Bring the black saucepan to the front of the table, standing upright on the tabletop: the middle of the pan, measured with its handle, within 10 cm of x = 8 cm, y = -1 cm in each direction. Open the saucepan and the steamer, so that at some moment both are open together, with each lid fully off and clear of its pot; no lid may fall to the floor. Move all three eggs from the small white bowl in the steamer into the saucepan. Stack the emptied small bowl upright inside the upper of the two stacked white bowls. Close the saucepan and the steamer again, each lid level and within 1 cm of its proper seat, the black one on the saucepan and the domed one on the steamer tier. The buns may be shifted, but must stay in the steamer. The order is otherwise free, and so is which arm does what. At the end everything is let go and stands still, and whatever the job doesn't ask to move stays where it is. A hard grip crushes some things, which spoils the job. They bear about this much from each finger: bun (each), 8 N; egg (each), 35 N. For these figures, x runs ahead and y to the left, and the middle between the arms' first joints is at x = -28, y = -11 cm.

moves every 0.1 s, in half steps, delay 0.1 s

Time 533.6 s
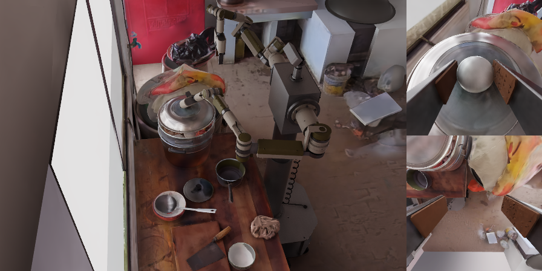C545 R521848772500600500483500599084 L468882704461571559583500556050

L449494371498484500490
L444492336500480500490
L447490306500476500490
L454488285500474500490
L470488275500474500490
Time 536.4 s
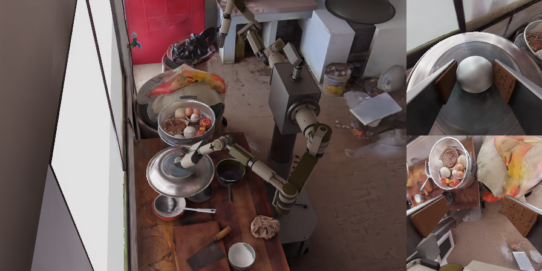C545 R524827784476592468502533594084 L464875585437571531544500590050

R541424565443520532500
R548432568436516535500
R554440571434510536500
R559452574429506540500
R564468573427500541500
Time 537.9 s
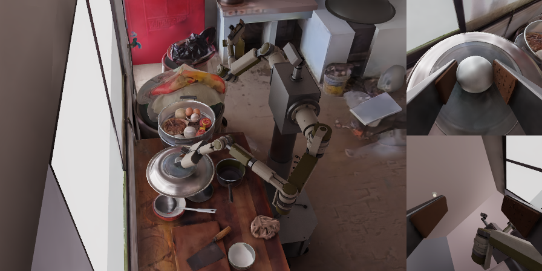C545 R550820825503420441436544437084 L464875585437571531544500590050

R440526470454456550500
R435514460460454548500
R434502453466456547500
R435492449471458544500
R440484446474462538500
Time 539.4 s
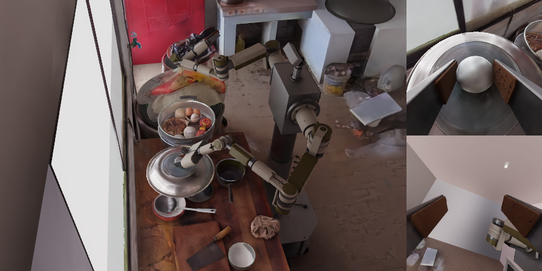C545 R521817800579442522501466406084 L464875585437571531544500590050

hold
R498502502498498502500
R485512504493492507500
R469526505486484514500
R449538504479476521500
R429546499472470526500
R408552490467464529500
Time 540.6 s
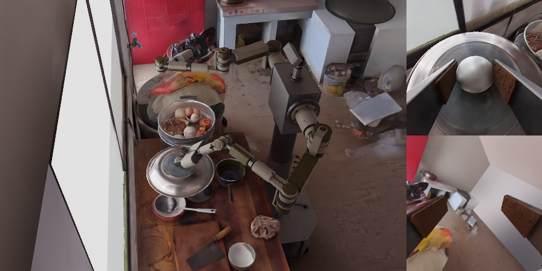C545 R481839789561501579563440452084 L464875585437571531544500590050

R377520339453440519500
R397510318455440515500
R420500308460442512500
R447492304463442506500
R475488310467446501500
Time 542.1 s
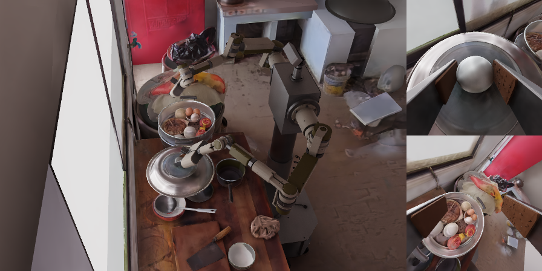C545 R458841695473565571557451566084 L464875585437571531544500590050

hold
R495506505498498500500
R481524515492496497500
R463548529487494492500
R455572544482490487500
R455592556476488484500
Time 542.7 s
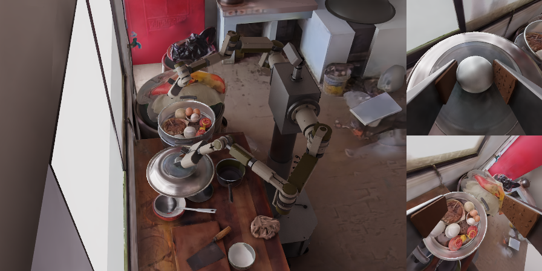C545 R453848698472571565551454572084 L464875585437571531544500590050

R463608569471490481500
R478618576467492481500
R500624579463494480500
R522622578463496478500
R545614576463498478500
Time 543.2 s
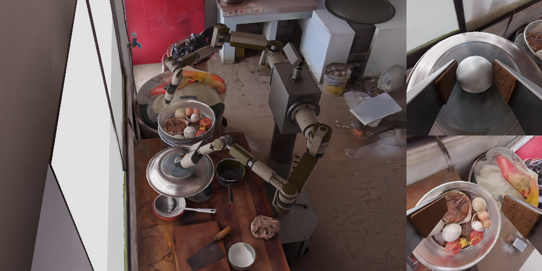C545 R448878714480590538537471588084 L464875585437571531544500590050

R563602566463500480500
R574586560464504482500
R578568548470506483500
R573550540476506486500
R559534527481504491500
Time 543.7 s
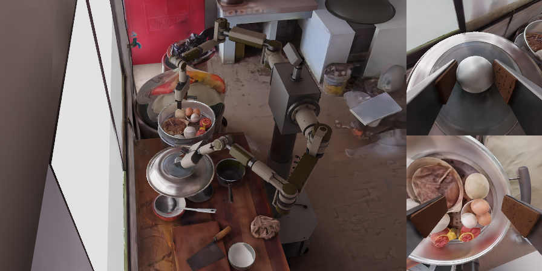C545 R465900727496600507535495594084 L464875585437571531544500590050

R536520518489504494500
R513508508
hold
hold
hold
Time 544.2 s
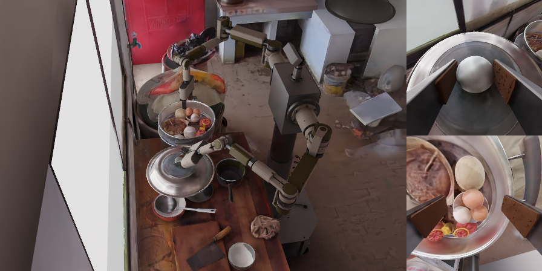C545 R471904730499600500537500593084 L464875585437571531544500590050

hold
R505512497500500500495
R507522493500500500495
R507518497500500500494
R507520497500500500494
R507524495500500500494
R507526497500500500494
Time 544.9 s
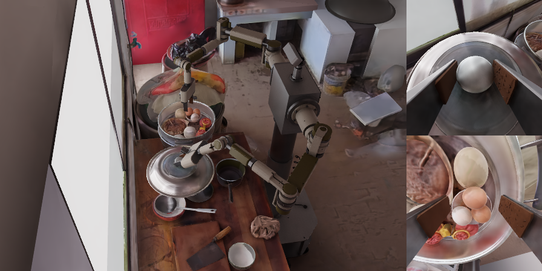C545 R473908729500600500537500593074 L464875585437571531544500590050

R504526499500500500494
R502528498500498498494
R502528500500500498494
R502528500500500500494
R502526500
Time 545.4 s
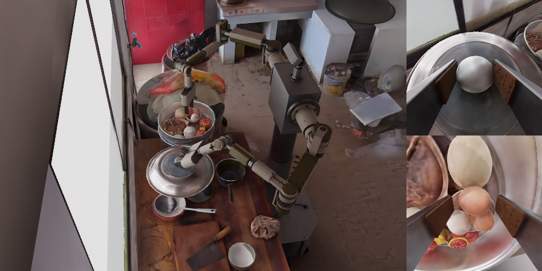C545 R474915728500600500536500593063 L464875585437571531544500590050

R500518502
R500508500500500500494
R500502500500500500495
R500500500500500500494
R500500500500500500494
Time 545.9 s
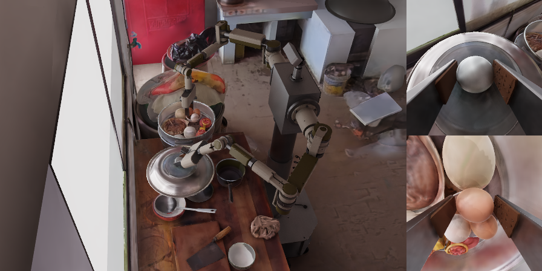C545 R474918728500600500536500593055 L464875585437571531544500590050

R500500500500500500494
R500500500500500500494
R500500500500500500494
R500500500500500500495
R500500500500500500507
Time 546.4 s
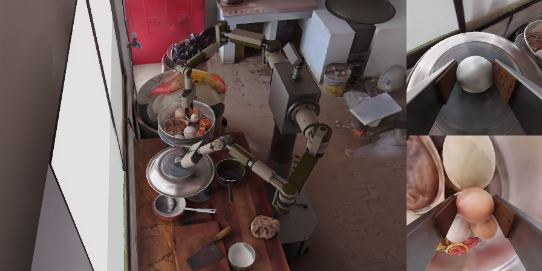C545 R474918728500600500536500593051 L464875585437571531544500590050

R500488500
R500476500
R500472500
R498470500
R498470500
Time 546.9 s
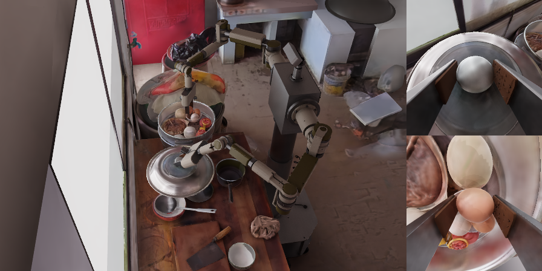C545 R474914728500600500536500593051 L464875585437571531544500590050

R500470500
R500474500
R498486500
hold
hold
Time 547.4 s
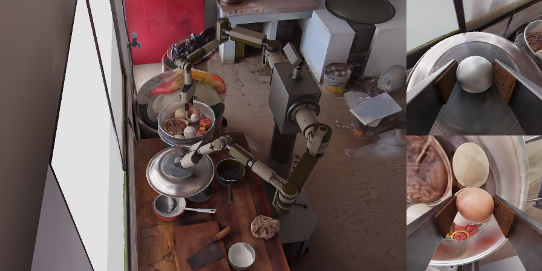C545 R474909728500600500536500593051 L464875585437571531544500590050

hold
R525466433495478503500
R594394308490428511500
R671354247492392515500
R618412352496432512500
R578454427501460508500
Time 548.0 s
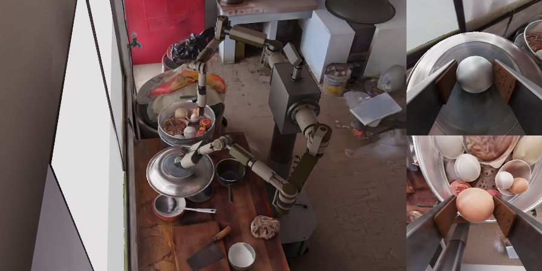C545 R495889694495600493487506599051 L464875585437571531544500590050

R544478464501478504500
R519492485500492502500
hold
hold
hold
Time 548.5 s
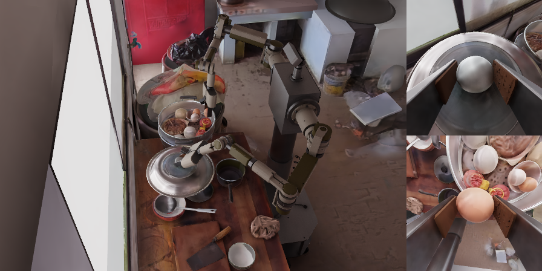C545 R503885687493599493474505596051 L464875585437571531544500590050

hold
R508520487502494498500
R532572450505484493500
R571630408506472489500
R614662380504462484500
R645658375503460482500
R647628389498466484500
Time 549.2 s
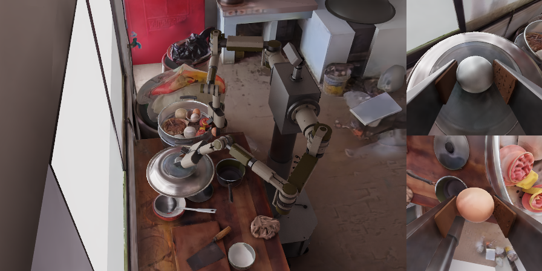C545 R519912668502600496454505589051 L464875585437571531544500590050

R606578427498476490500
R547530469499490496500
R509506493
hold
hold
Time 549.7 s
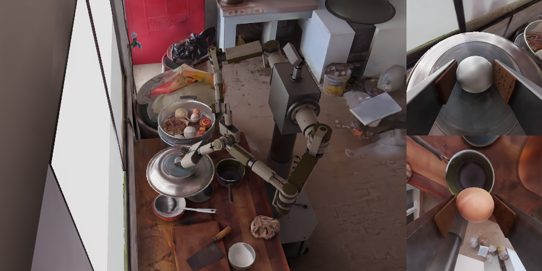C545 R537926655509599495443509581051 L464875585437571531544500590050

hold
R494520489
R478576462499500504500
R469644439499498506500
R481690438501496508500
R503702456507494507500
R524676475509492505500
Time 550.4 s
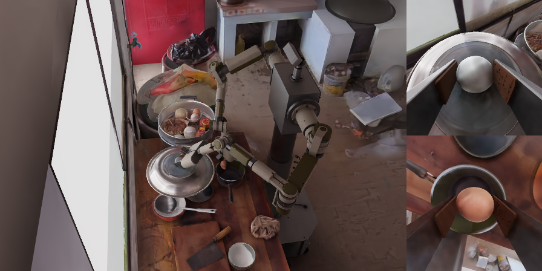C545 R528957644502600496441504580051 L464875585437571531544500590050

R530612490508492503500
R521544497
R507508497
hold
hold
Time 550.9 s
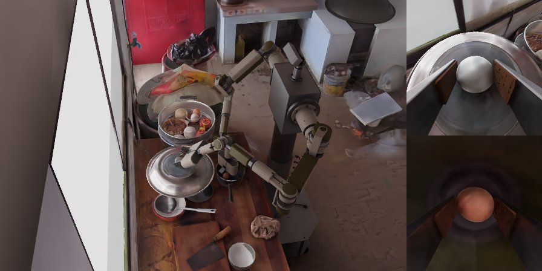C545 R533977642500600500437500578051 L464875585437571531544500590050

hold
R500506500
R500512500
R500514500
R500516500
R500510500500500500514
R502502500500500500511
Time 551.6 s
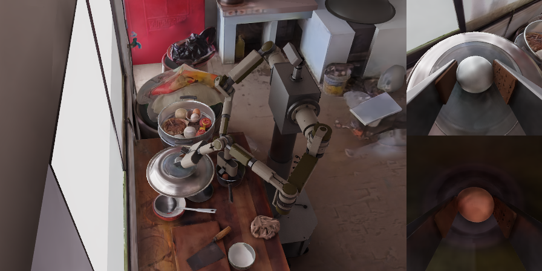C545 R532980641500600500437500578055 L464875585437571531544500590050

hold
hold
hold
hold
hold
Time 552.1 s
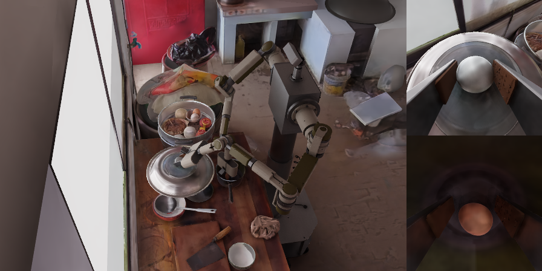C545 R532980641500600500437500578062 L464875585437571531544500590050

R500488502
R500476500
R498472500
R496470499
R498474500
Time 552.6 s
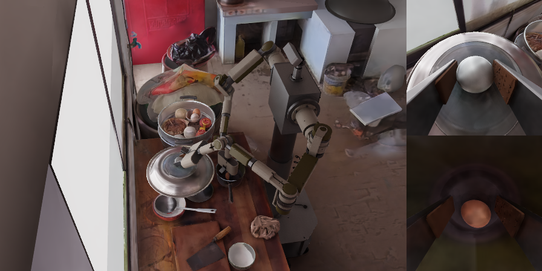C545 R532976641500600500437500578062 L464875585437571531544500590050

R498488500
hold
hold
hold
R498482500
R491436503498494500500
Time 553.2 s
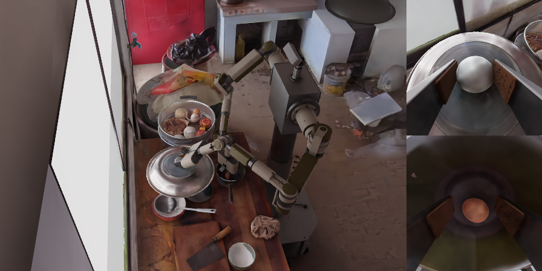C545 R532973641500600500437500578062 L464875585437571531544500590050

R488382510496486497500
R490338527498480498500
R501314547502474500500
R518308569508470503500
R531322590512470504500
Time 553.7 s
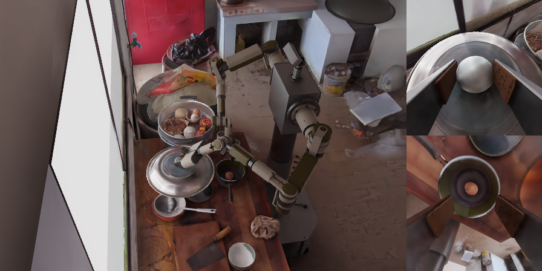C545 R534936649503600501425501566062 L464875585437571531544500590050

R534350596512472504500
R527388585512478504500
R516434555510486504500
R505476521504494503500
R499496504
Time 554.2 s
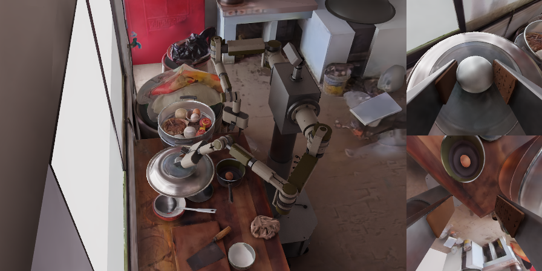C545 R541907668500599511413494550062 L464875585437571531544500590050

hold
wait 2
R483500505498502500500
R433498526496510499500
R373498559494522499500
R329496595494530499500
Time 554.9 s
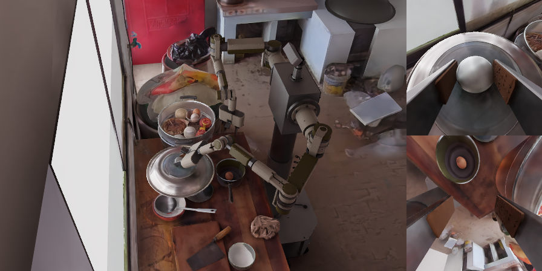C545 R532906672501600509415496553062 L464875585437571531544500590050

R310494631492534501500
R316492656490536502500
R341492666491534503500
R382492648493528503500
R432494597496518501500
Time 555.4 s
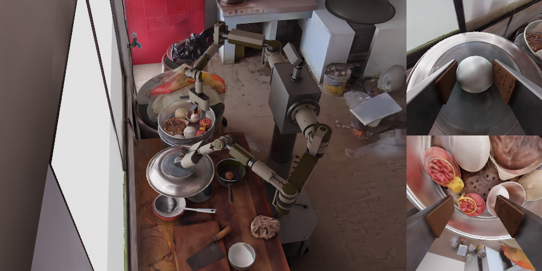C545 R488905708500600502434499575062 L464875585437571531544500590050

R474498540498508500500
R495500507
hold
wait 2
R500512500500500500495
R500524498500500500495
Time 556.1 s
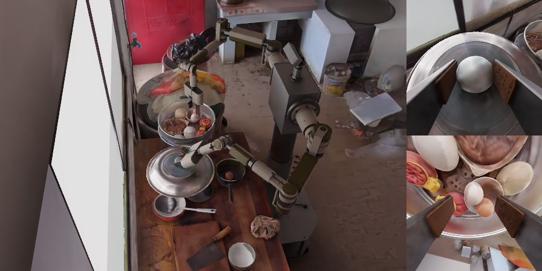C545 R482905717500600500438500579061 L464875585437571531544500590050

R501530496
R500530498
R500528498
R500526500
R502528500
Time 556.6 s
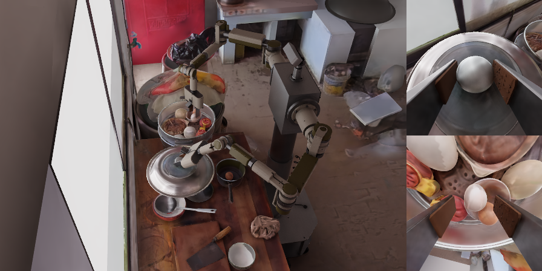C545 R482911716500600500438500578058 L464875585437571531544500590050

R502530500
R500528500
R500524500
R502516500
R502506500500500500495
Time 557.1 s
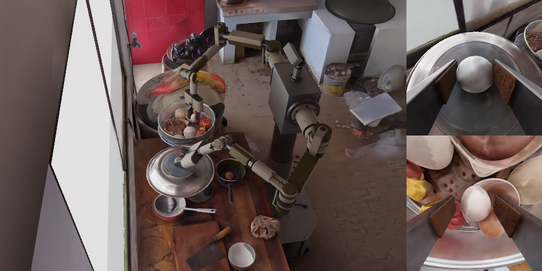C545 R482918716500600500438500578058 L464875585437571531544500590050

R500502500500500500495
R500500500500500500494
R500500500500500500494
R500500500500500500494
R500500500500500500494
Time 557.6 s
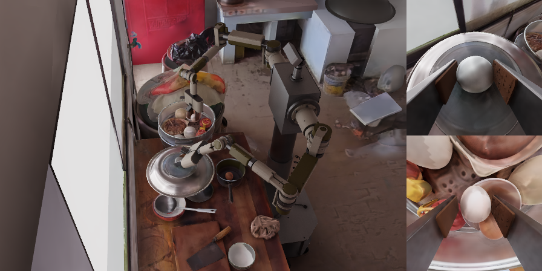C545 R482919716500600500438500578048 L464875585437571531544500590050

R500500500500500500494
R500500500500500500494
R498500500500500500495
R500500500500500500495
R500488500500500500507
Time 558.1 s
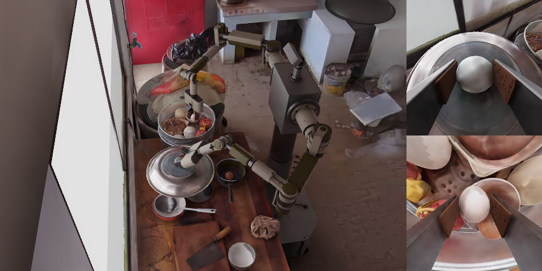C545 R482919716500600500438500578045 L464875585437571531544500590050

R500476500
R498472500
R498472500
R500470500
R500470500
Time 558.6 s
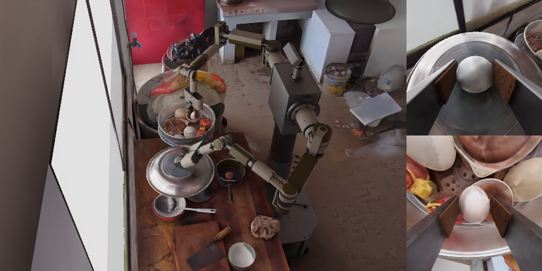C545 R482913716500600500438500578045 L464875585437571531544500590050

R498474500
R498486500
hold
hold
hold
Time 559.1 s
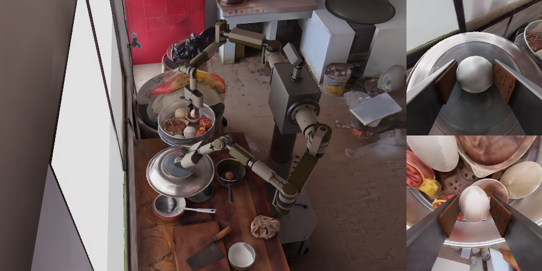C545 R482909716500600500438500578045 L464875585437571531544500590050

R551480435498484500500
R677440321494454499500
R647452359496462499500
R687456387502454498500
R702460410504454499500
R618480454502470498500
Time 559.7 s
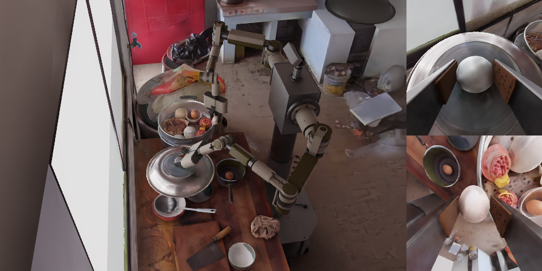C545 R521898685503600499416503554045 L464875585437571531544500590050

R521496493
hold
hold
hold
R497510493500504500500
R489540478500508502500
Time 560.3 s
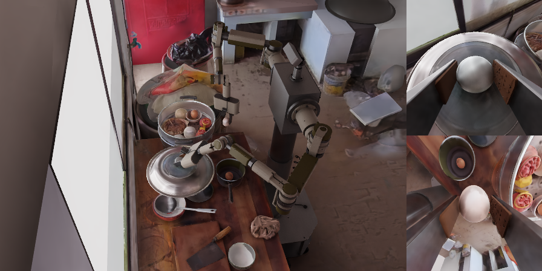C545 R530897681503600499412503548045 L464875585437571531544500590050

R482578459500514502500
R486616445500522500500
R496646435500526498500
R513668429500528498500
R533680428500528498500
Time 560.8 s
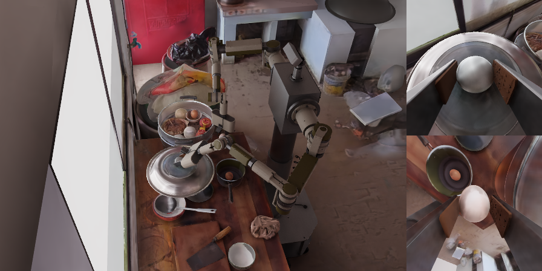C545 R525924669501600499423501564045 L464875585437571531544500590050

R555682434500526498500
R572670440502524498500
R585650448502522498500
R586622457500518498500
R571590471500512498500
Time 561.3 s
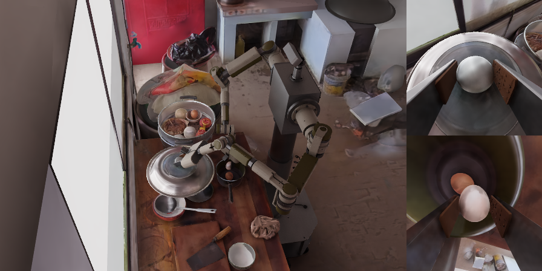C545 R539966653500600500441500580045 L464875585437571531544500590050

R547552483500508500500
R521520493
R506504499
hold
hold
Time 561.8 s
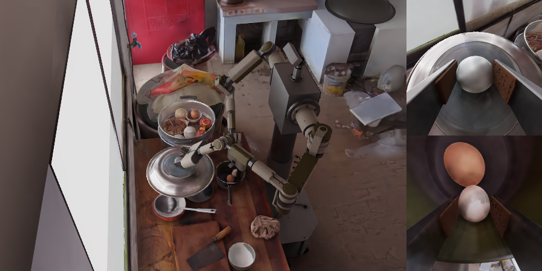C545 R547976649499600499444500583045 L464875585437571531544500590050

hold
hold
hold
R500506500
R500512500
R502514500
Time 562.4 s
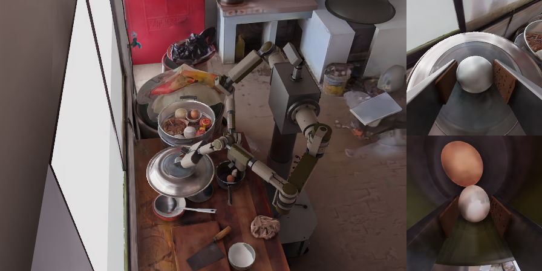C545 R546977650499600499445500583045 L464875585437571531544500590050

R502514500
R500508500500498500514
R500504500500500500511
hold
hold
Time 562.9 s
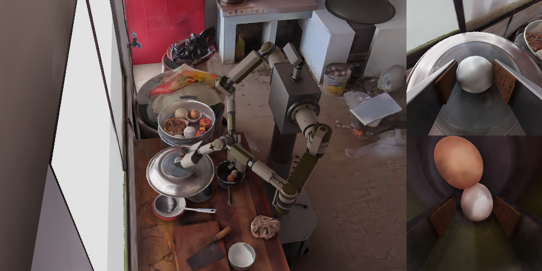C545 R546979650499600500444500583056 L464875585437571531544500590050

hold
hold
hold
R500488500
R500476500
R500470500
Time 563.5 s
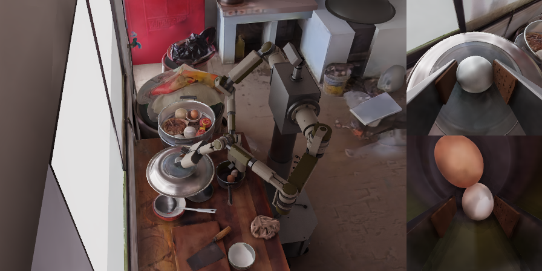C545 R547978650500600500445500583056 L464875585437571531544500590050

R498470500
R498476500
R498488500
hold
hold
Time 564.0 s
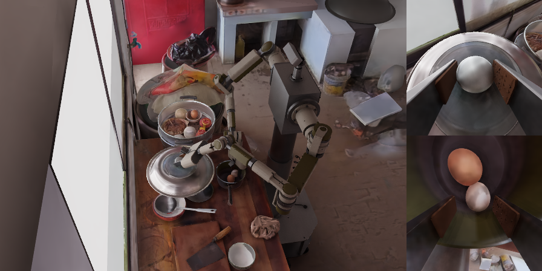C545 R547972650499600500445500583056 L464875585437571531544500590050

hold
R487486504500496500500
R457452514496486499500
R423404529490472502500
R400358545485462506500
R402324558483458507500
